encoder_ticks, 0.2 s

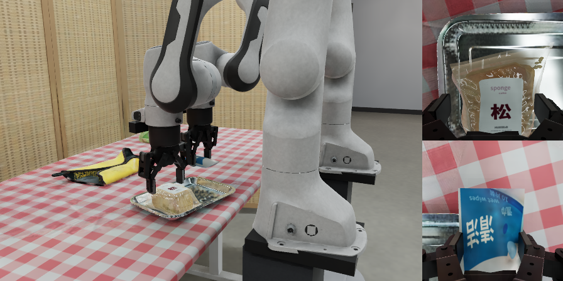R joints 6 9 31 -152 -14 159 21, 325 17 68, 0 -1 -100, -27 -96 0, 52. L joints 10 -3 -16 -172 -5 169 -31, 309 226 58, 1 0 -100, -27 -96 0, 85. Camera -181 968 385, 43 -87 -24, -90 -44 -1
2111,2149,2403,318,1888,3859,2282,52,2159,2013,1871,91,1996,3974,1698,85

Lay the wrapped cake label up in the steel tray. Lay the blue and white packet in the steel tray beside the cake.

2157,2176,2408,351,1864,3847,2348,12,2163,1934,1912,82,1971,3900,1777,85
